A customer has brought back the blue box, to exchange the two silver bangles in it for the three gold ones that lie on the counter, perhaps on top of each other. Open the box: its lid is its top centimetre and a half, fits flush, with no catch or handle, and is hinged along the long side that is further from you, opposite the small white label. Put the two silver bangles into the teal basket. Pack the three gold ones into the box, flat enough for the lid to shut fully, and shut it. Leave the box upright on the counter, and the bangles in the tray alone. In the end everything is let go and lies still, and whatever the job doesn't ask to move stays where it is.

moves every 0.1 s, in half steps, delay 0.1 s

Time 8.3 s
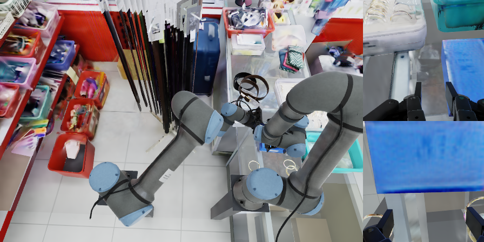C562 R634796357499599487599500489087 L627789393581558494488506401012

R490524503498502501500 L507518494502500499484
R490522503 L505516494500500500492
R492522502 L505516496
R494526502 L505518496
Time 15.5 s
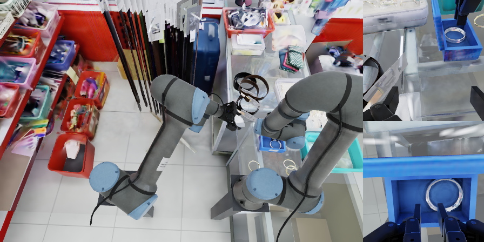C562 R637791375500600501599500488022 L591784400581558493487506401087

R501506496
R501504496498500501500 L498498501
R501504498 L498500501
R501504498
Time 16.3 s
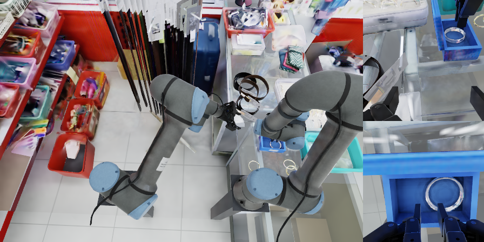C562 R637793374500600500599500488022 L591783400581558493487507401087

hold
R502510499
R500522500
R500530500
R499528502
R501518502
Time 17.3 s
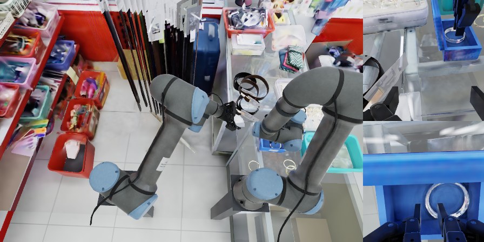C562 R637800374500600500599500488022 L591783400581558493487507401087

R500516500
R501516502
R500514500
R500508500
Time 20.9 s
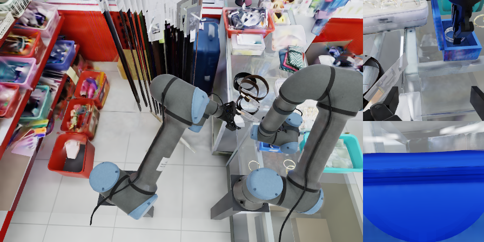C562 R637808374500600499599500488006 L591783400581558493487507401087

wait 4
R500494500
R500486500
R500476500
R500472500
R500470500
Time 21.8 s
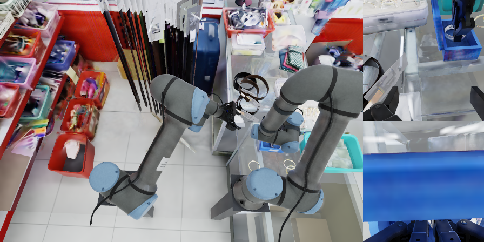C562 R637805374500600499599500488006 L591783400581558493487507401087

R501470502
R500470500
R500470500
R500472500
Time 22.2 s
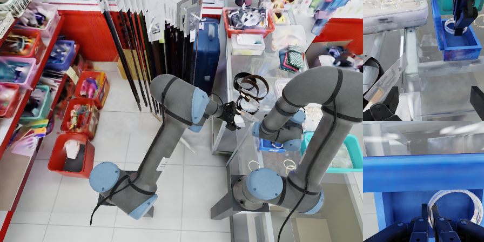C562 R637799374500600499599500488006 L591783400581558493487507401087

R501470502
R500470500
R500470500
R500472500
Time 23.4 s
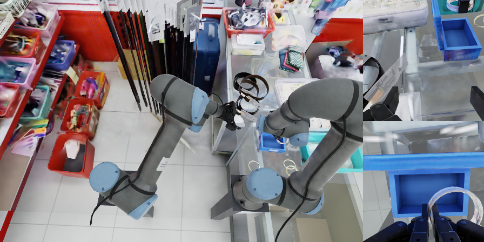C562 R637782374500600499599500488006 L591783400581558493487507401087

R501470502
R501480502
R501492502
hold
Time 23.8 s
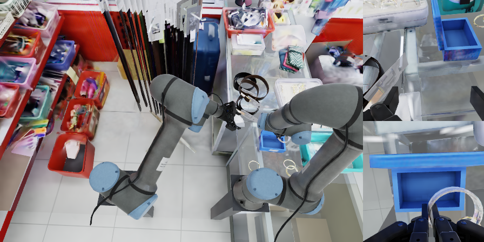C562 R637779374500600499599500488006 L591783400581558493487507401087

hold
hold
hold
R513500502
R555500511
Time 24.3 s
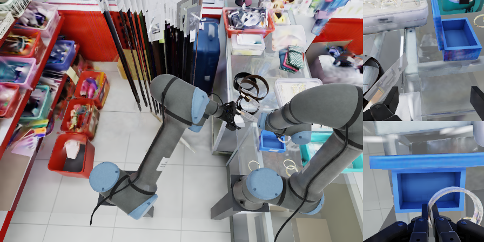C562 R639779375500600499599500488006 L591783400581558493487507401087

R617500514
R673502508500498500494
R711502488
R727502463
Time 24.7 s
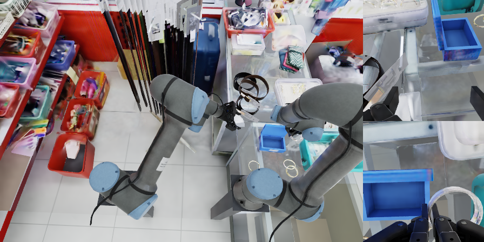C562 R670779375500600499599500489006 L591783400581558493487507401087

R716502439500498500494
R677502429
R615502445
R552502472
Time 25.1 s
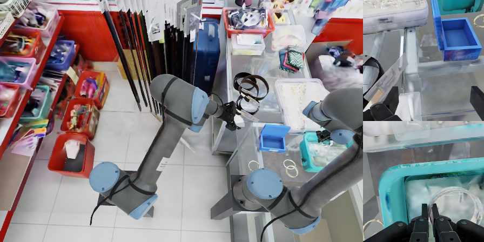C562 R700779364500600500599500489006 L591783400581558493487507401087

R512502492
hold
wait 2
R500510500
R500518500
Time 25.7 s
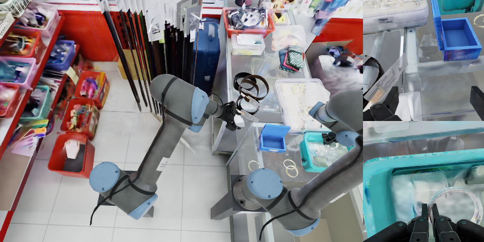C562 R701780364500600499599500490006 L591783400581558493487507401087

R500526500
R498526501
R498526501
R500526500
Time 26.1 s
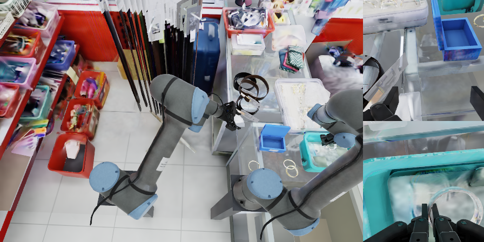C562 R700785364500600499599500490006 L591783400581558493487507401087

R500526500
R500526500
R500522500
R500520500
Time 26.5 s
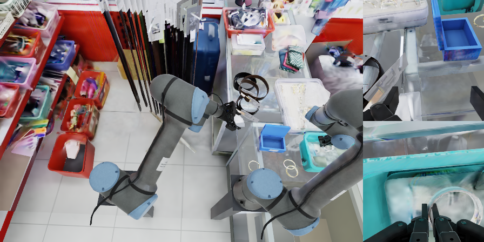C562 R700789364500600499599500490006 L591783400581558493487507401087

R500514500
R500512500
R501504502500500500517
R500502500500500500517
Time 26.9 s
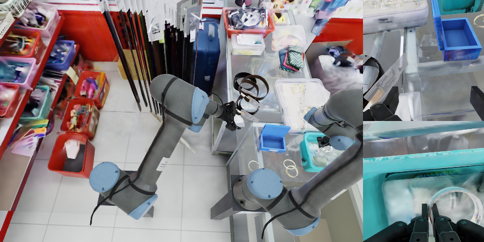C562 R700791364500600499599500490006 L591783400581558493487507401087

R501498502500500500517
R500498500500500500505
R501488502
R501476502
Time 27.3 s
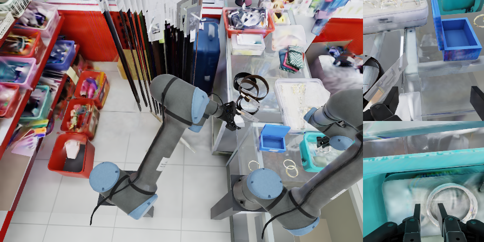C562 R700791364499600499599501490023 L591783400581558493487507401087

R501466502
R501464502
R501464502
R501464502
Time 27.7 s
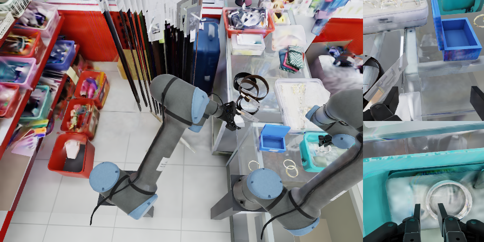C562 R700785364499600499599501490023 L591783400581558493487507401087

R501464502
R502464501
R502476501
R502488501
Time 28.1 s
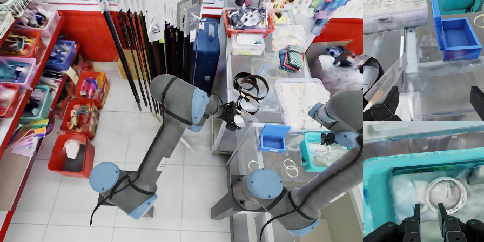C562 R700780364499600499599501490023 L591783400581558493487507401087

R501496502
R501496502
hold
hold
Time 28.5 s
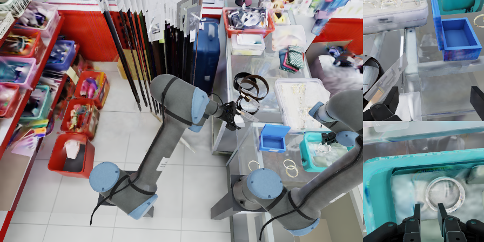C562 R700780364499600499599500490023 L591783400581558493487507401087

hold
R473500500498498501500
R407504494488496501500
R326508474475494501500
R279508442466492497500
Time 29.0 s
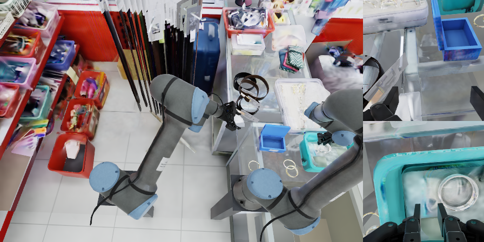C562 R686780362499600492600501492023 L591783400581558493487507401087

R282504410465490494500
R325502399471490492500
R392500421481492493500
R453500460493496496500
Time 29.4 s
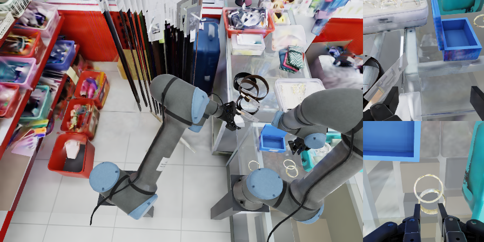C562 R651781346504596473600495498023 L591783400581558493487507401087

R489500491
hold
hold
hold
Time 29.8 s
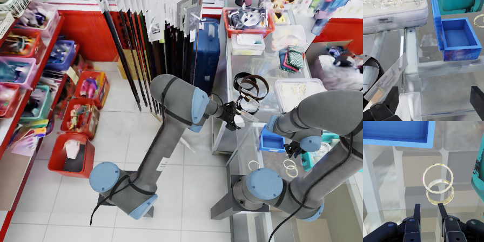C562 R651781345505596473600495498022 L591783400581558493487507401087

R499512498498500501492
R499524498498500501492
R499532498500500500493
R500530500
R499530496
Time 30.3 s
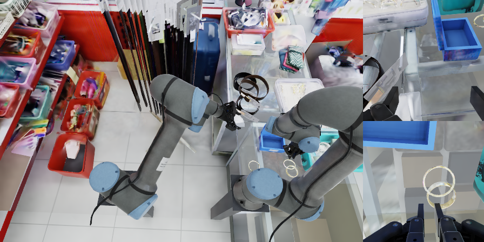C562 R651785345505596473600494498014 L591783400581558493487507401087

R499532496
R499532496
R501532496
R501530496
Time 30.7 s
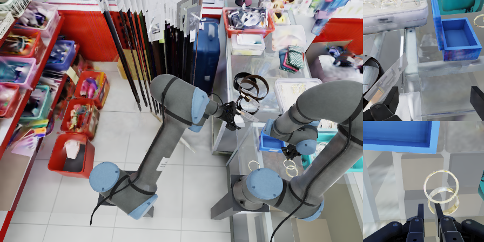C562 R651791345505596473600494498014 L591783400581558493487507401087

R501530496
R499530498
R499532498
R499532498
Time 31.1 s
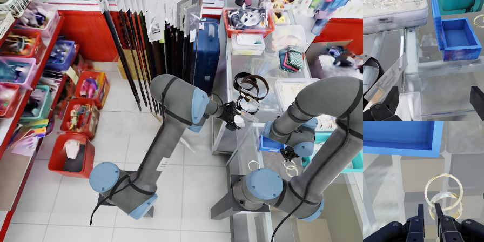C562 R651796345505596473600495498014 L591783400581558493487507401087

R499532498
R501530496
R501530496
R502530493
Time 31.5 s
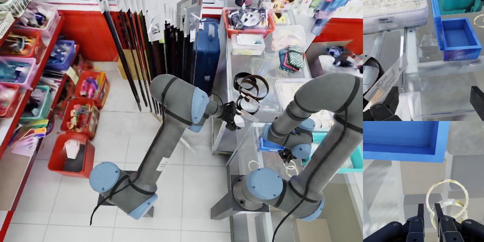C562 R651801344505596473600495498014 L591783400581558493487507401087

R502530491
R502528491
R500524492
R500518494
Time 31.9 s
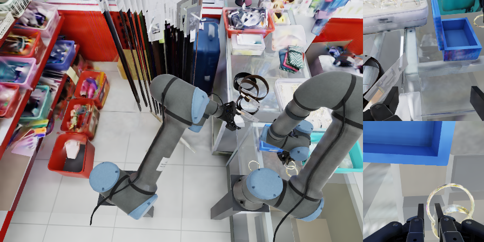C562 R651806343505596473600495498014 L591783400581558493487507401087

R500514494
R501510496
R501508498
R501504498
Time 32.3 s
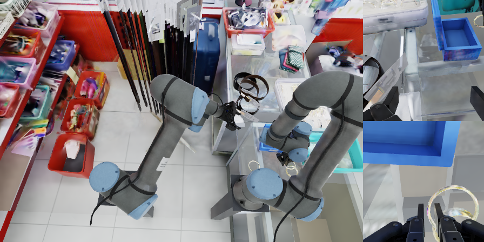C562 R651808342505596473600495498014 L591783400581558493487507401087

hold
R499500498498500501485
R499500498498500501485
R499500498498500501486
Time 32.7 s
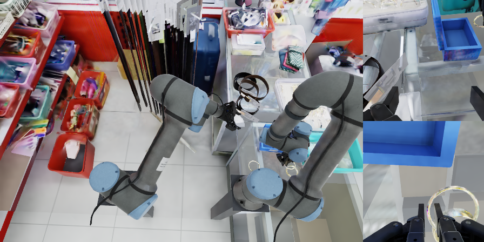C562 R651808342505596472600495498006 L591783400581558493487507401087

R501500502500500500494
R501500502500500500494
R500500500500500500494
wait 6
R501494502
R499486504
R500476506506500500494
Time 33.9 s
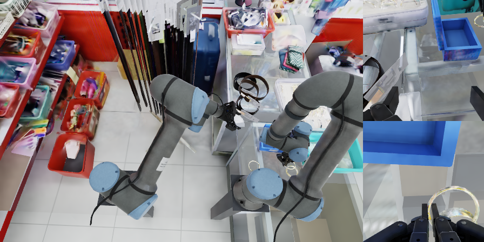C562 R651807343505596473600495498005 L591783400581558493487507401087

R500472508511500501494
R500470508518500503494
R500470508522500504494
R500468506524502505494
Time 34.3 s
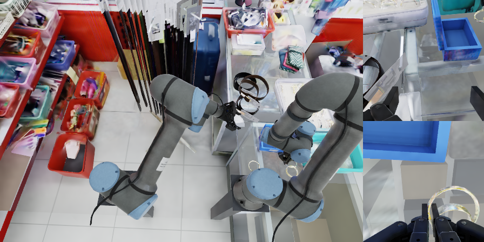C562 R651802344503598482600497498005 L591783400581558493487507401087

R502468506524502505494
R502468508524502503494
R502470506524500503494
R499480504515500502494
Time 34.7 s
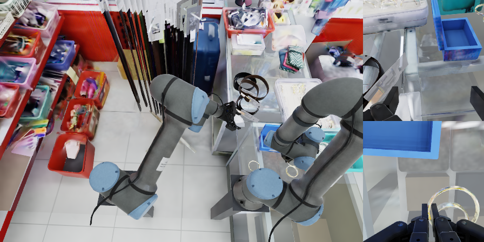C562 R651797345500600497600500497005 L591783400581558493487507401087

R501492502507500502494
hold
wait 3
R494500514
R477500550500504500494
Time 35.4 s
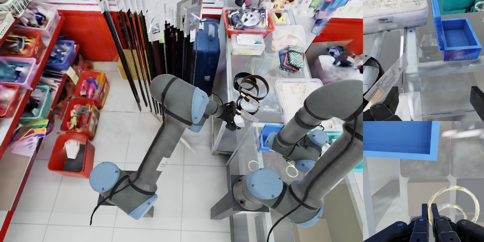C562 R651796345499600500600501497005 L591783400581558493487507401087

R453502595500508500494
R431502627500510500494
R415504629500510500494
R414502613500510500494
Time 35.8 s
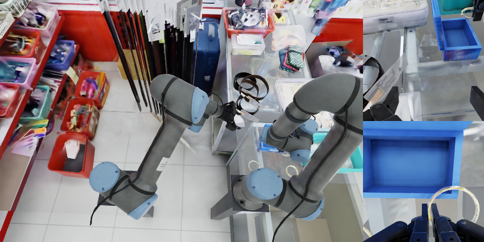C562 R638796368500600500600500491005 L591783400581558493487507401087

R436502573500506500494
R470502534
R492502507
hold
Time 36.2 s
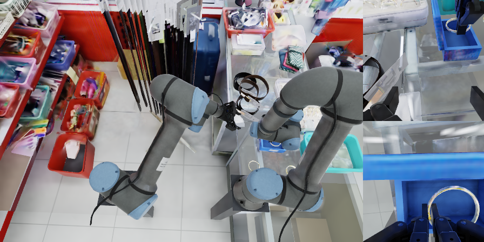C562 R632796375500600500599500489005 L591783400581558493487507401087

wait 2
R500512500
R500524500
R500532500
R500532500
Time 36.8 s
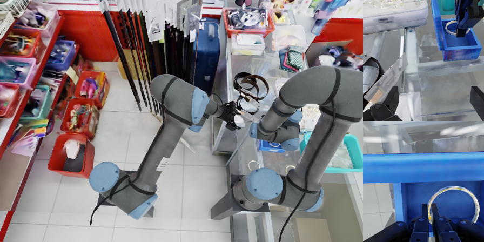C562 R632800375500600500599500489005 L591783400581558493487507401087

R500532500
R500532500
R501528502
R501524502
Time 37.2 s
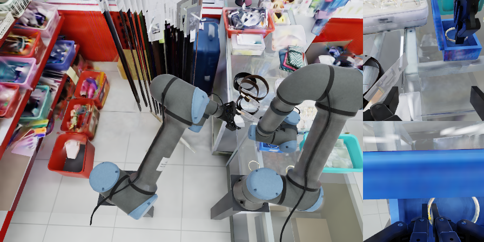C562 R632805375500600500599500489005 L591783400581558493487507401087

R501518502
R500514500
R500508500
R500506500
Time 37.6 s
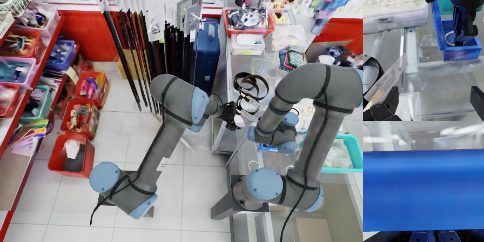C562 R632808375499600500599500489005 L591783400581558493487507401087

R501502502500500500514
R501502502500500500509
R500500500500500500509
hold
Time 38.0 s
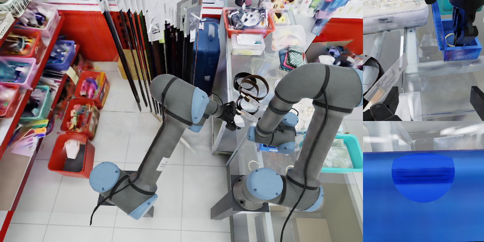C562 R632808375499600500599500489014 L591783400581558493487507401087

R500490500
R500482500
R500474500
R500472500
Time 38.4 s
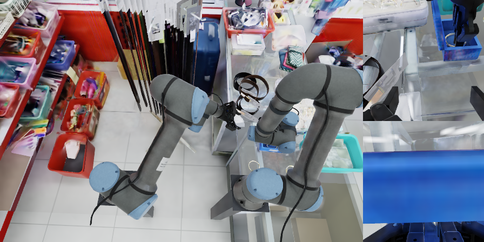C562 R632805375499600500599500489014 L591783400581558493487507401087

R501472502
R501472502
R500472500500500500508
R500472500500500500508
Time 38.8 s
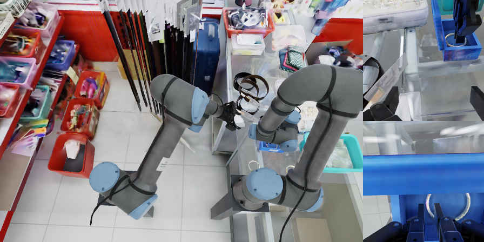C562 R632801375499600500599500489015 L591783400581558493487507401087

R500472500500500500508
R500474500
R500482500
R500492500
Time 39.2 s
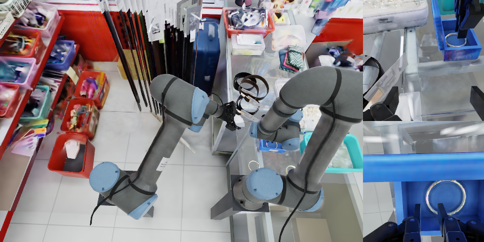C562 R632796375499600500599500489022 L591783400581558493487507401087

hold
hold
R514498485
R547500440
R584502382
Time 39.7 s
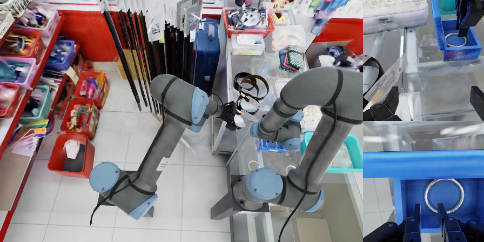C562 R635796371499600500599500489022 L591783400581558493487507401087

R600502335
R590500317
R564498333
R535498384
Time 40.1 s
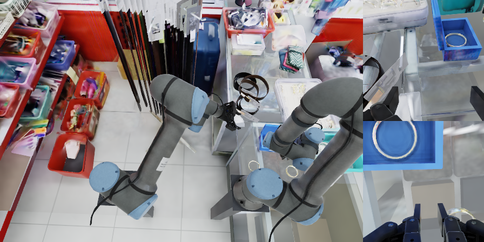C562 R651796338499600500599501489022 L591783400581558493487507401087

R514498448
R502498487
R500500500
hold
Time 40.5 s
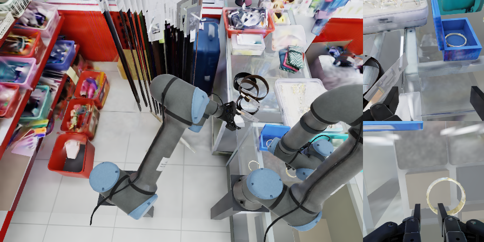C562 R652796334499600500599501489022 L591783400581558493487507401087

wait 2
R500510500
R500520500
R500528500
R502528499
R502528499
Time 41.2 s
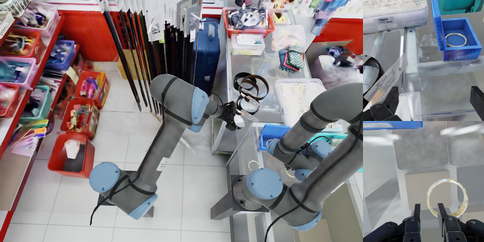C562 R653800334499600500599500489022 L591783400581558493487507401087

R499528498
R499528498
R499528498
R500526500
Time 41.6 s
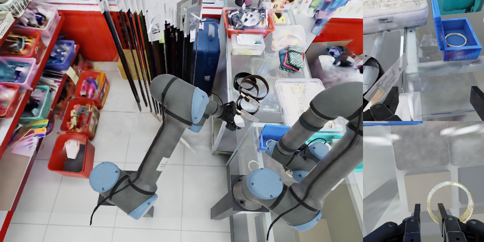C562 R653806334499600500599500489022 L591783400581558493487507401087

R500524500
R500518500
R500514500
R500508500
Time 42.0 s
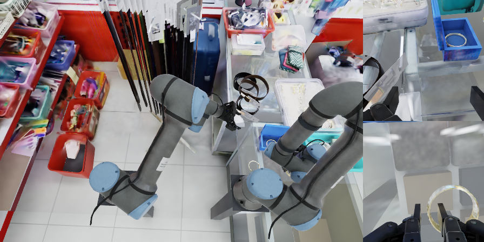C562 R653809334499600500599501489022 L591783400581558493487507401087

R500506500
hold
hold
R500502500500500500477
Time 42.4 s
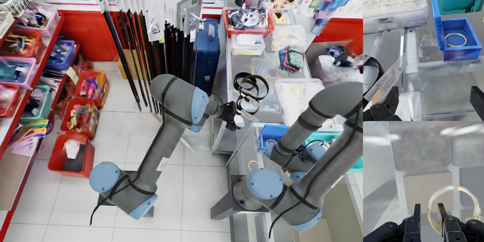C562 R653809334499600500599501489022 L591783400581558493487507401087

R500500500500500500477
R500500500500500500478
R500500500500500500494
R500500500500500500494
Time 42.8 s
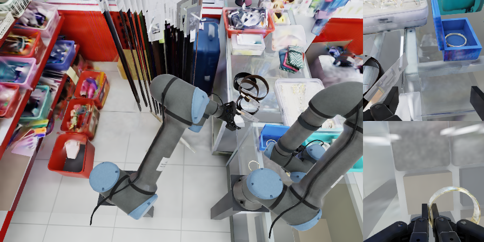C562 R653809334499600500599501489005 L591783400581558493487507401087

R500500500500500500494
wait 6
R500492500
R500486500
R500478500
R500476500
R500472500
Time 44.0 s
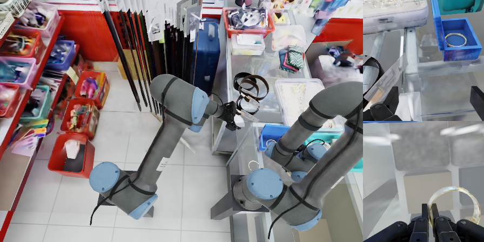C562 R653806334499600500599501489005 L591783400581558493487507401087

R500472500
R500472500
R500472500
R500472500
